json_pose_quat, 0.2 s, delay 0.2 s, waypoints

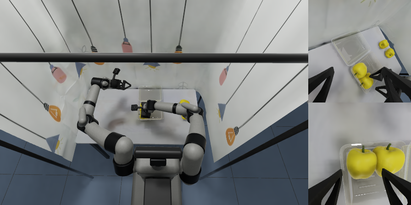R 430 110 96, 14 27 -95, 99 2 15, 73. L 572 238 256, 37 -71 -60, -49 -70 52, 88. Camera -157 3 1252, 51 2 -86, 3 -100 -1
{"right": {"position": [0.430, 0.110, 0.096], "rotation": [0.044, -0.683, -0.714, -0.146], "gripper": 0.073}, "left": {"position": [0.572, 0.238, 0.256], "rotation": [0.348, 0.879, -0.168, 0.278], "gripper": 0.088}}

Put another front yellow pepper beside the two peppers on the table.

{"right": {"position": [0.432, 0.111, 0.075], "rotation": [0.045, -0.681, -0.718, -0.140], "gripper": 0.074}, "left": {"rotation": [0.350, 0.879, -0.166, 0.277], "gripper": 0.090}}
